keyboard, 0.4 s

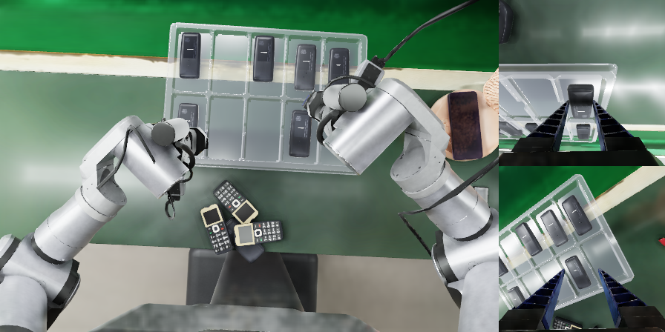R 162 755 145, 2 96 29, 85 14 -51, 67. L -144 828 116, 4 98 20, -100 3 5, 48. Camera 854, 0 100 5, 100 0 0

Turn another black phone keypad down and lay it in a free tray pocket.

R> a12 s48 k6 e9 j3 L> z13
